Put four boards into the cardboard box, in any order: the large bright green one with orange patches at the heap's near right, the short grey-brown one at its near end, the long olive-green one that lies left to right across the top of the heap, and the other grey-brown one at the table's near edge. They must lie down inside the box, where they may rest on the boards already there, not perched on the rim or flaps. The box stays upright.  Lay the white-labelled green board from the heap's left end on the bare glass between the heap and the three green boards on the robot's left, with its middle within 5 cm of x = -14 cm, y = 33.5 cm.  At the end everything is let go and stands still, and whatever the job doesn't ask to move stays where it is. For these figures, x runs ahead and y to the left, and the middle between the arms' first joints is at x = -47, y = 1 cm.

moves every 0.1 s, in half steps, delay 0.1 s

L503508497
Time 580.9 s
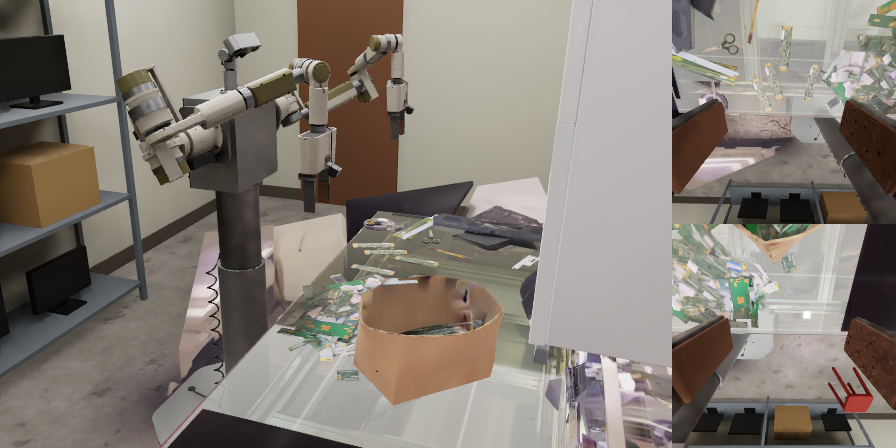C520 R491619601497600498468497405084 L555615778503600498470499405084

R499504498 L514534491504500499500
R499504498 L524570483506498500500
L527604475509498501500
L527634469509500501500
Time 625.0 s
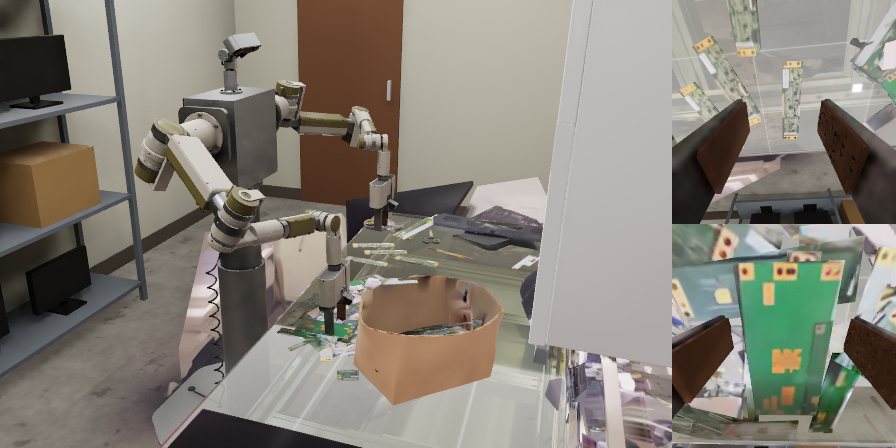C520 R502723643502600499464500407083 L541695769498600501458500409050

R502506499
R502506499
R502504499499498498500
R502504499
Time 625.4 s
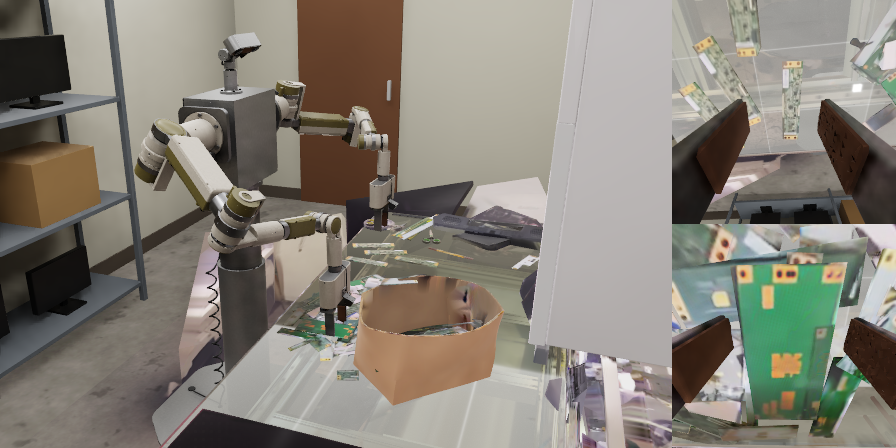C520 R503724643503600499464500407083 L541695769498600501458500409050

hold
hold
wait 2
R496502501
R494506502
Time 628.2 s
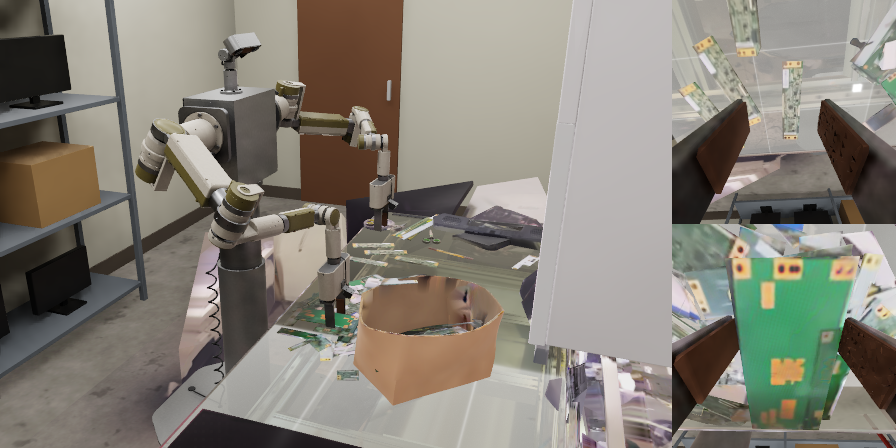C520 R503717643503600499461500408073 L541695769498600501458500409050

R539374456499542498490
R537352455499548498490
R526346461501548497490
R517354470501544497490
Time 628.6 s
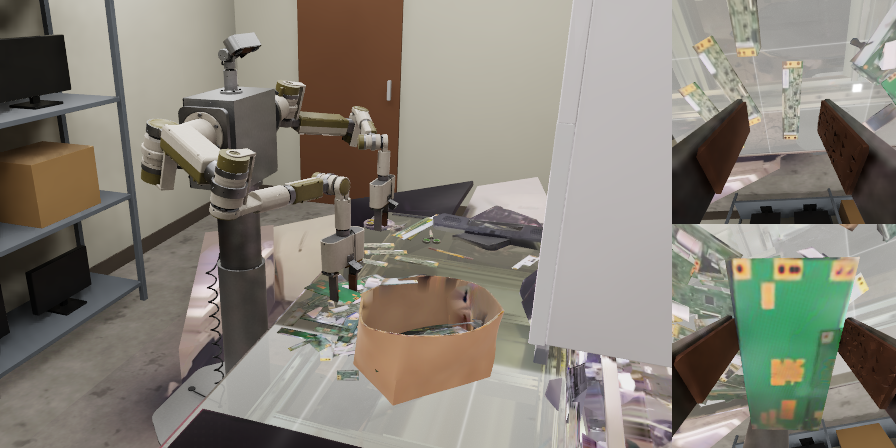C520 R508691635502600499434500425073 L541695769498600501458500409050

R507380478501534497490
R502426489501520497490
R502470495499508498490
R502494499
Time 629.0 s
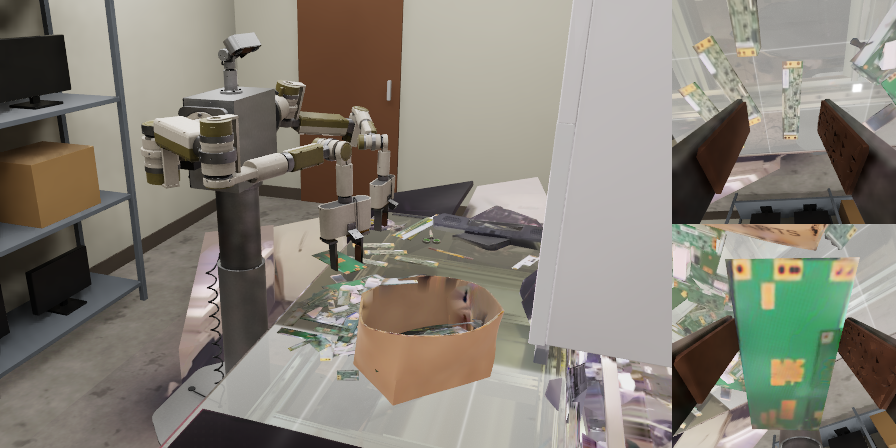C520 R510670631503600499419502441073 L541695769498600501458500409050

hold
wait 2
R509500495500506500490
R534498481501524497490
R564498464501544497490
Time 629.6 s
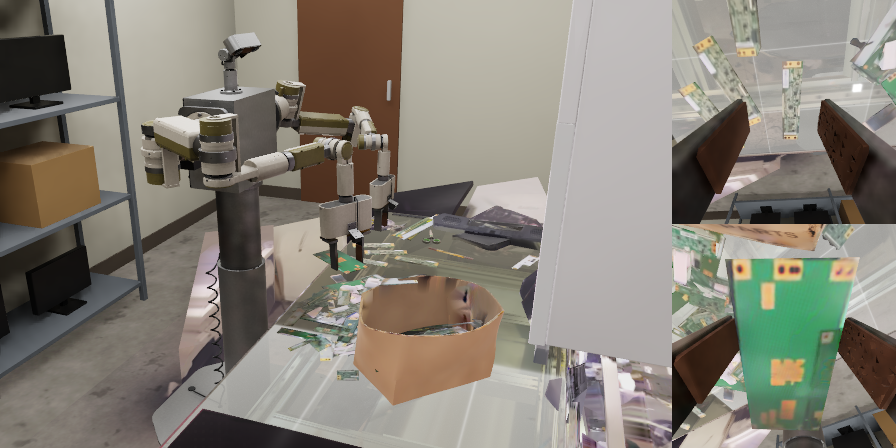C520 R511670630503600499416502445073 L541695769498600501458500409050

R587496447501562497490
R601496433503576497490
R606496421505584496490
R602494412504588494490
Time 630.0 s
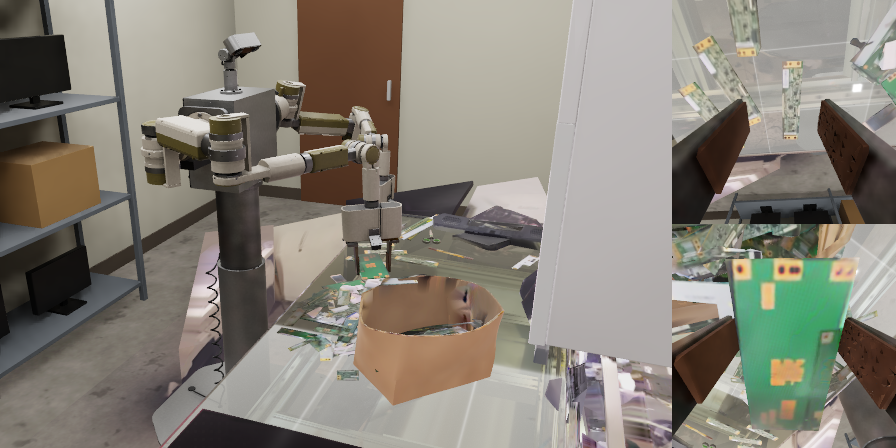C520 R529670618504600499400504492073 L541695769498600501458500409050

R591494410502586495490
R576494415503580497490
R560494425503568497490
R543496442503550497490
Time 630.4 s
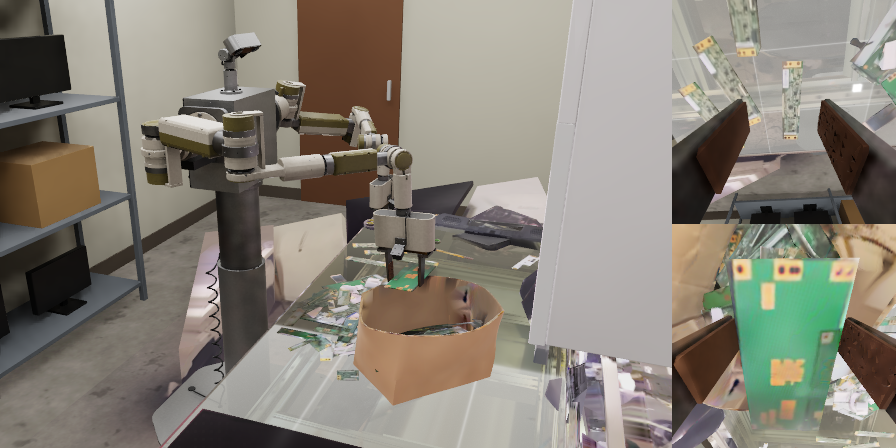C520 R547669599507600498415507552073 L541695769498600501458500409050

R524498466501530497490
R509498488499512498490
hold
hold
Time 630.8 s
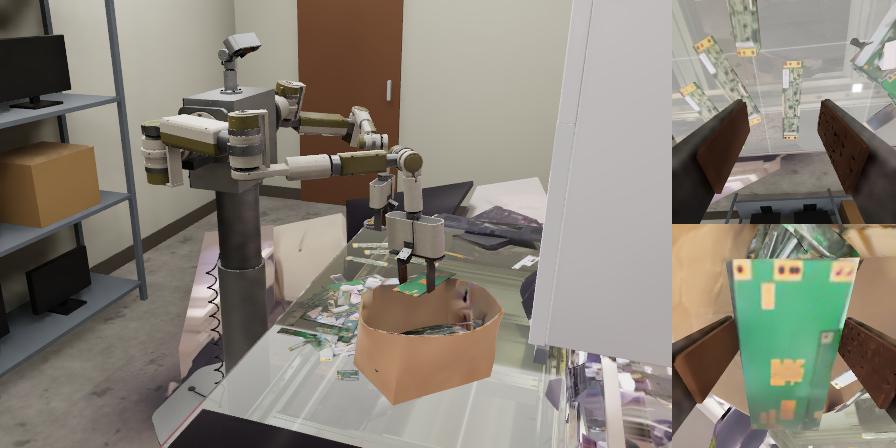C520 R552668593508600497427508568073 L541695769498600501458500409050

hold
hold
R509544497
R523644494
R518722496
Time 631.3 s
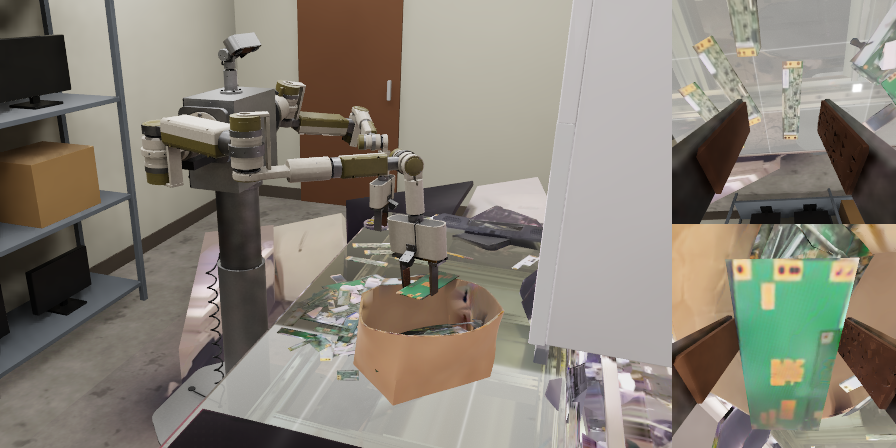C520 R555675592510599496427510568073 L541695769498600501458500409050

R498694501
R491592503
R496520501
hold
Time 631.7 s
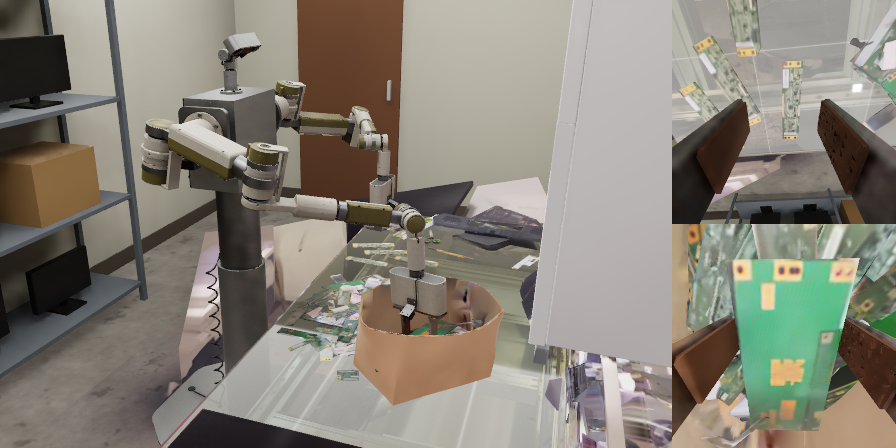C520 R555705592508600497427508568073 L541695769498600501458500409050

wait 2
R500504500
R500508500
R500508500
R498508501
R500508500
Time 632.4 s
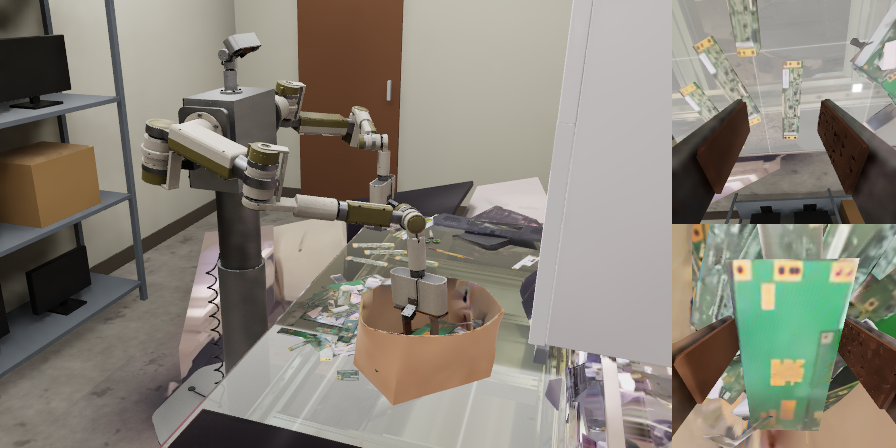C520 R556705592509600497427508568073 L541695769498600501458500409050

R500504500500500500514
R500500500500500500512
R500500500500500500505
hold
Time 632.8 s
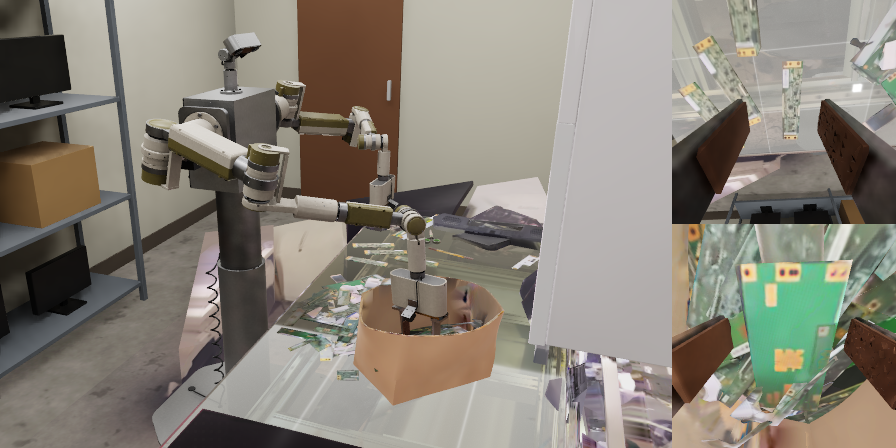C520 R556706592509600497427508568084 L541695769498600501458500409050

hold
hold
R498488501
R498476501
R500482500
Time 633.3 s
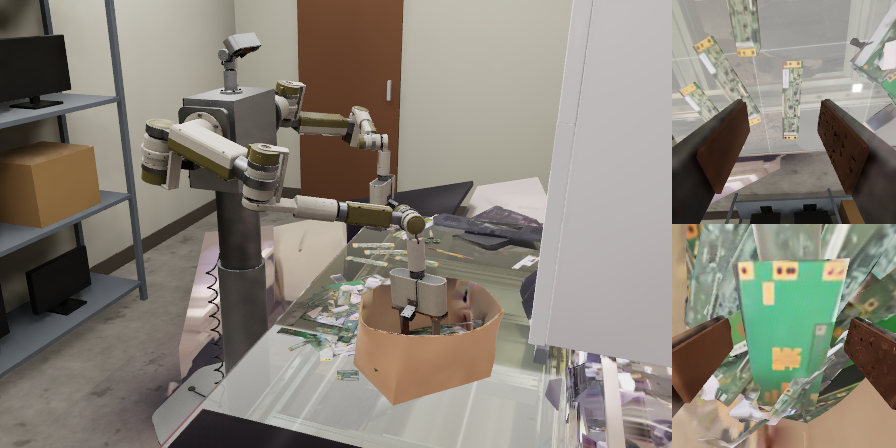C520 R555705593508600497427508567084 L541695769498600501458500409050

R502494499
hold
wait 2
R497490503
R490466508504502501500
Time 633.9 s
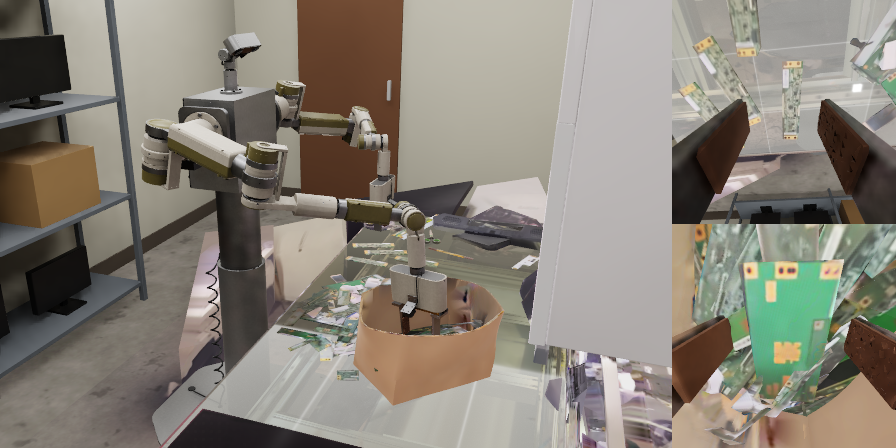C520 R555703593508600497427508567084 L541695769498600501458500409050

R480434516509504501500
R467404520511504500500
R450384527513504500500
R432374529513504500500
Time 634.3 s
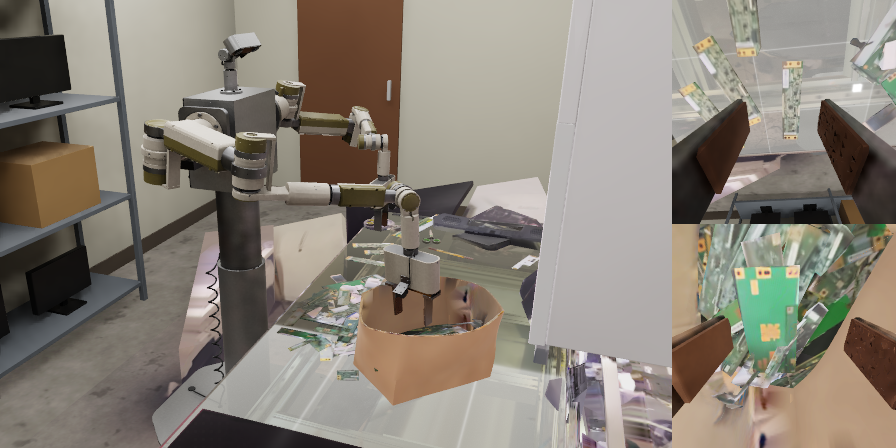C520 R548685598507600505429502570084 L541695769498600501458500409050

R412370532511502502500
R395378532508502505500
R387390528506502504500
R388408526504500505500
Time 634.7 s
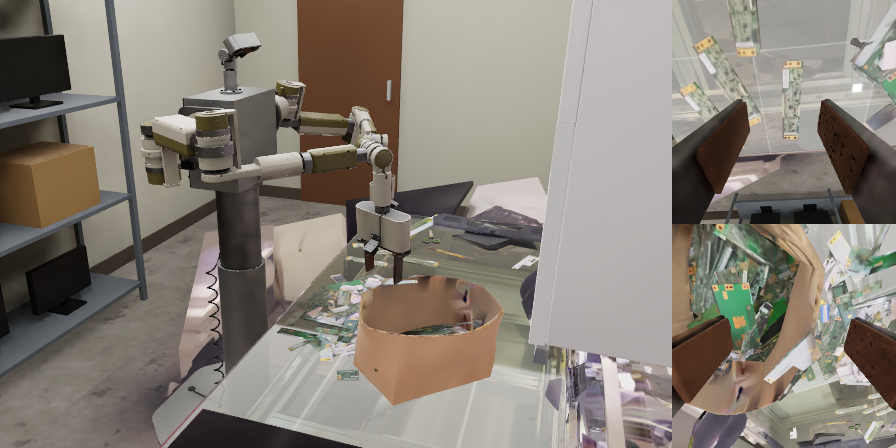C520 R526660606504599512430494571084 L541695769498600501458500409050

R399428520502498506500
R419448517
R452470509499500503500
R481488500
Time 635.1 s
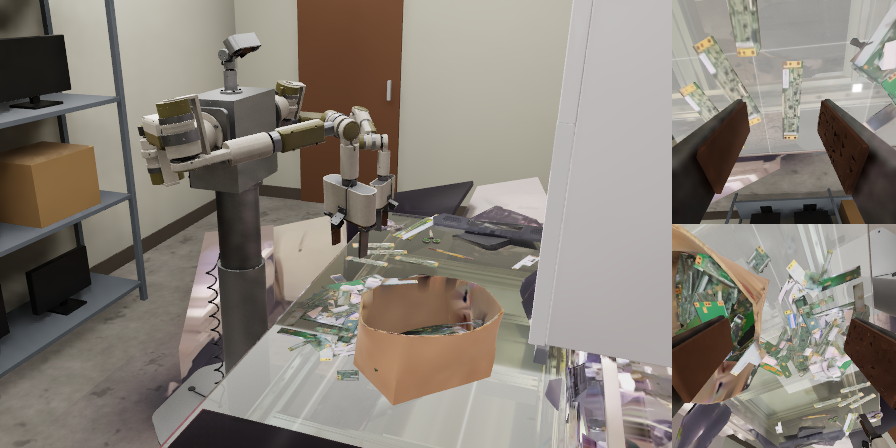C520 R509649609500599512430491571084 L541695769498600501458500409050

hold
hold
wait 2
R499514503498498501500
R491554510493496505500
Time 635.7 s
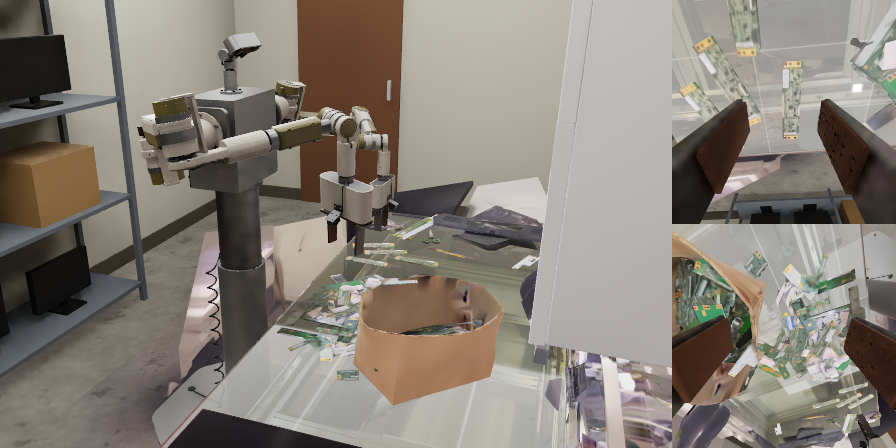C520 R509649609500599511430492570084 L541695769498600501458500409050

R476602521487492511500
R459642540482486515500
R445664560481480513500
R429674581485476512500
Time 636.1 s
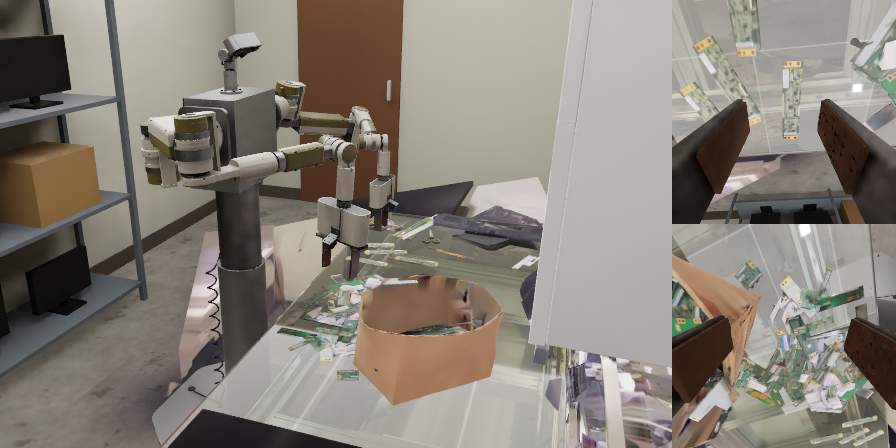C520 R503671614493600500425495566084 L541695769498600501458500409050

R414668603491472510500
R406652623496472506500
R402628633503474501500
R404600635508478499500
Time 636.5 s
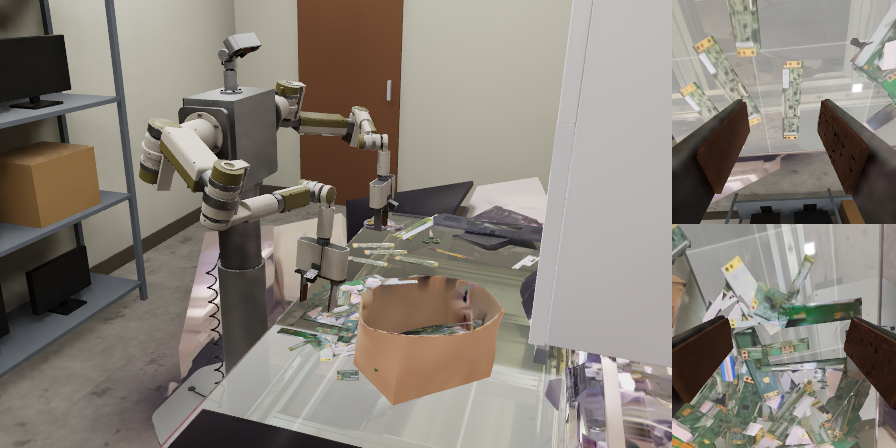C520 R487704635490599491415496552084 L541695769498600501458500409050

R415570622510484498500
R434544599510488498500
R456524561508494499500
R481508524
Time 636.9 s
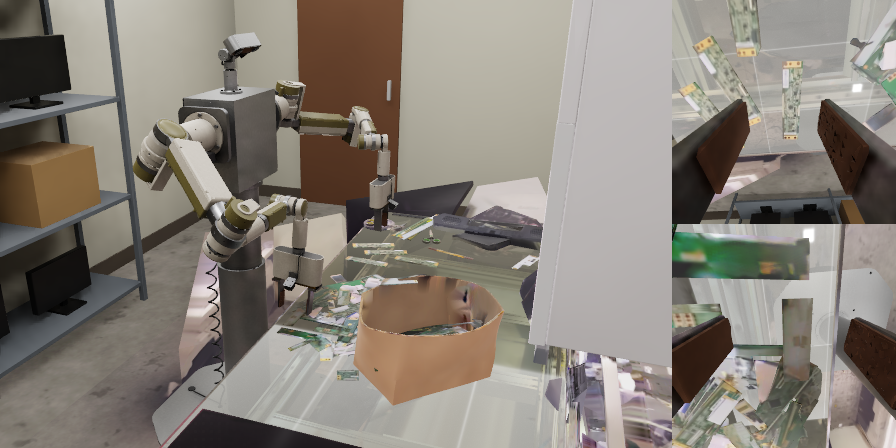C520 R470718659492600497409494542084 L541695769498600501458500409050

R496502506
hold
hold
hold
R501506497501498497460
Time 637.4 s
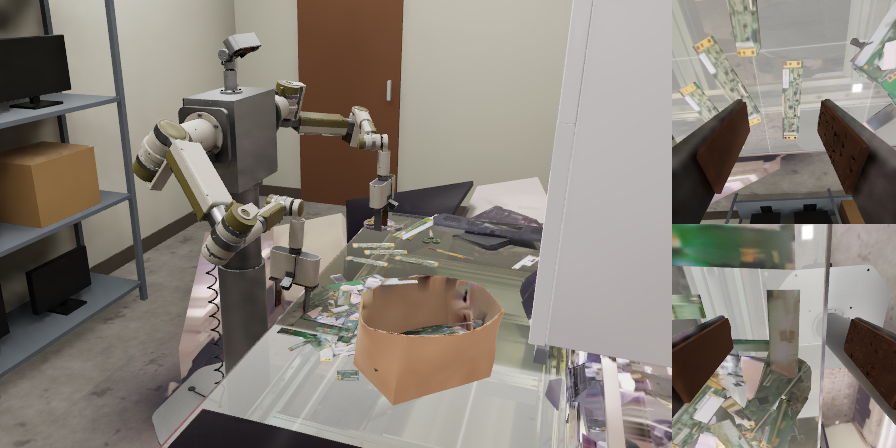C520 R470718660492600498409493542084 L541695769498600501458500409050

R502512499502498495460
R499514498501500496480
R497512499501500497500
R498510501501500497500
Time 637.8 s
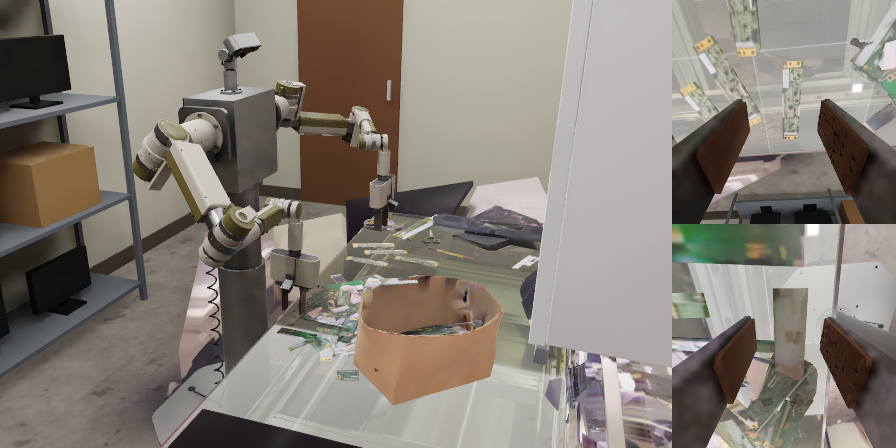C520 R471720659495600499409496541046 L541695769498600501458500409050

R500510500501500497500
R498510501501500497500
R497508499501498497500
R498508501
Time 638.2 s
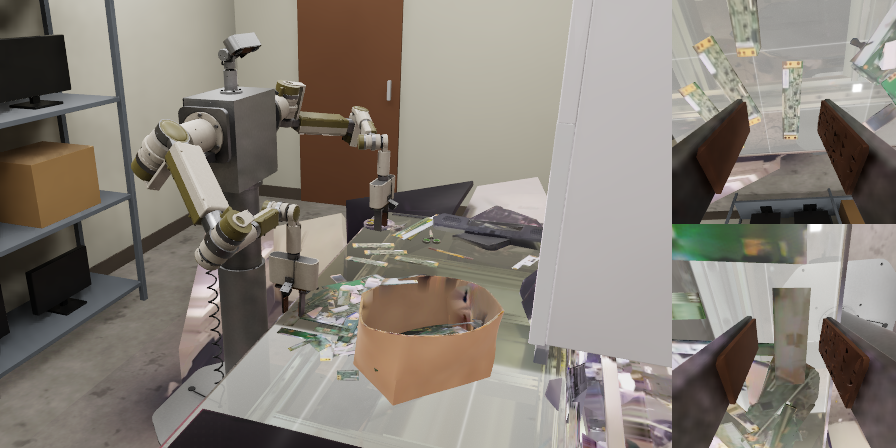C520 R471722659498600500409498541045 L541695769498600501458500409050

R500508500501500497500
R500506500
R499506498
R500504500501500497500
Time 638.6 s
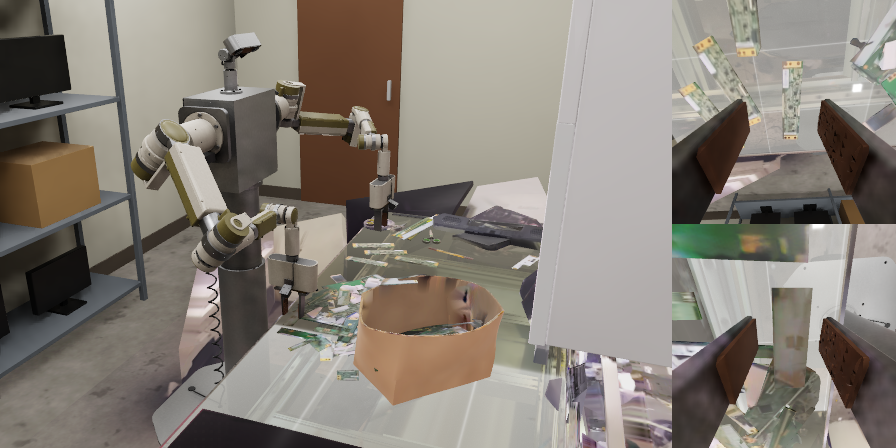C520 R471723659499600500409499541045 L541695769498600501458500409050

R500504500
R499506498
R499506498
R500504500501500497500
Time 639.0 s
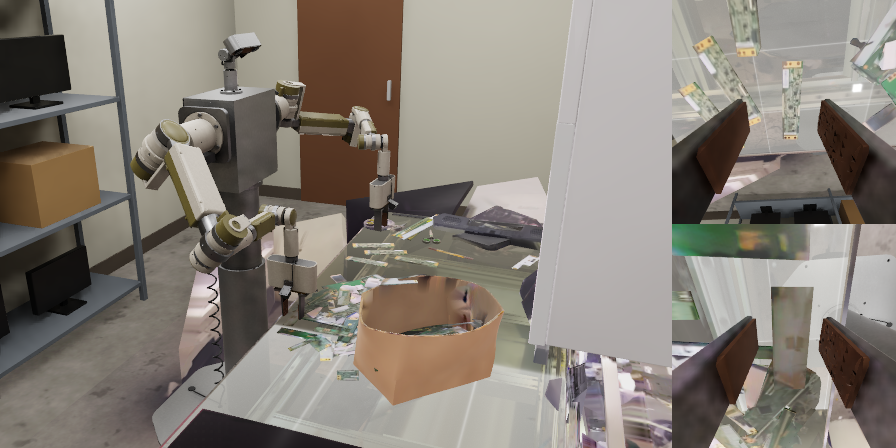C520 R471724659500600501409500541045 L541695769498600501458500409050

R500504500
R498506501
R498506501501498497500
R500504500
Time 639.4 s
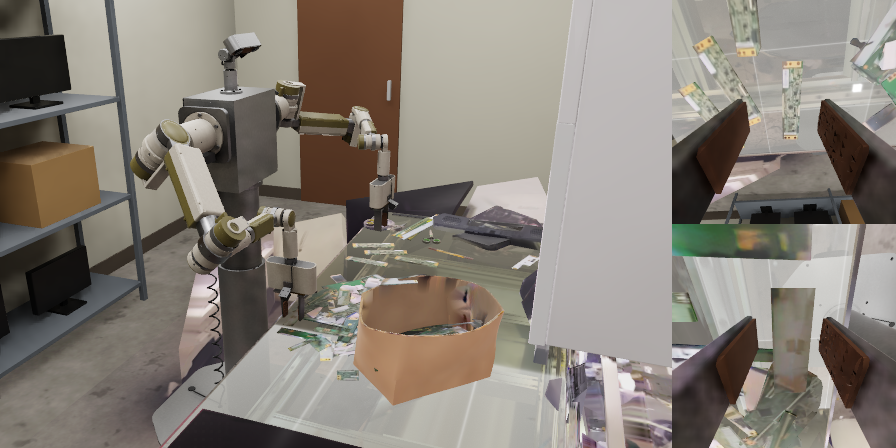C520 R471725659502600501409501541045 L541695769498600501458500409050

R499504498
hold
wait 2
R496504499
R493508498
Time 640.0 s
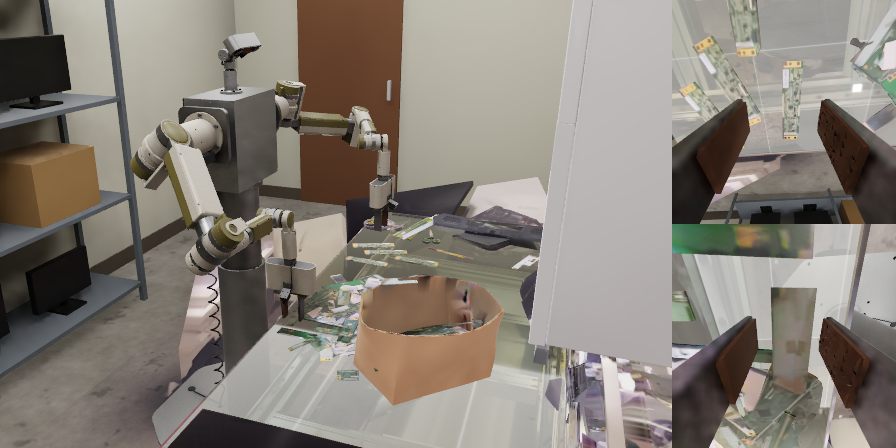C520 R471726659502600502408502540045 L541695769498600501458500409050

R496512499
R498514501
R498510501
R500506500
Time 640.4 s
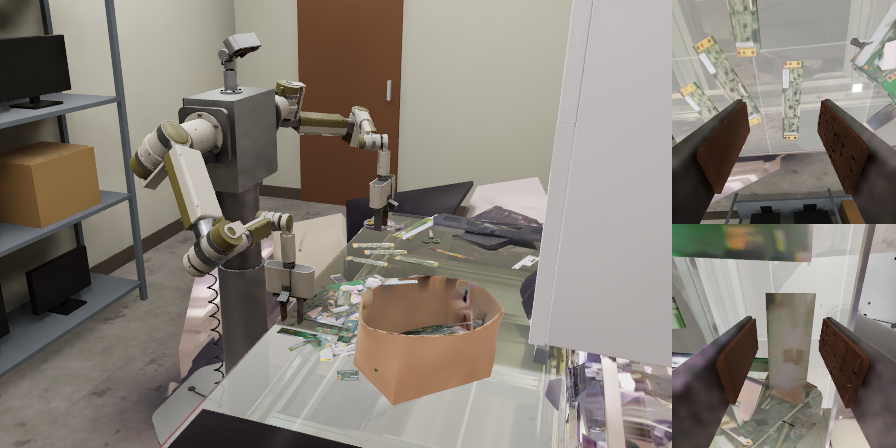C520 R470728659502600502408502540045 L541695769498600501458500409050

R500502500500500500473
R500500500500500500473
R501500497500500500488
R500500500500500500488
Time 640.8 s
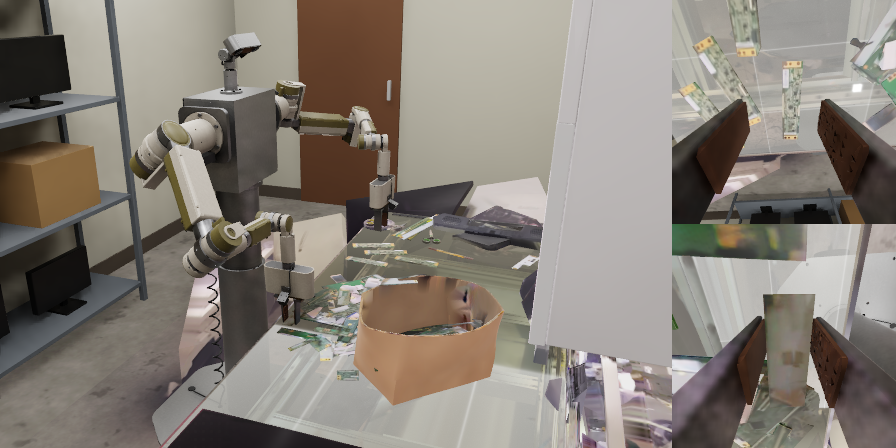C520 R469728659502600502408501540031 L541695769498600501458500409050

R500500500500500500488
R500492500499500503490
R502482499498500505490
R512480498
R521480499
R523482498501500497490
